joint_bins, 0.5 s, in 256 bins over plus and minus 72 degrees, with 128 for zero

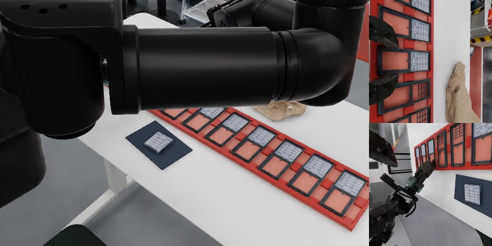R joints -91 -42 105 -98 112 -16 -44, 406 44 216, -21 79 -57, -98 -14 17, 72. L joints -7 47 -35 -115 71 28 50, 461 215 15, 70 1 -71, 1 -100 0, 54. Camera -182 -559 763, 55 49 -67, 67 -75 0

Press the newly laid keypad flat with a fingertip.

128 128 128 128 128 128 128 193 128 128 128 128 128 128 128 180
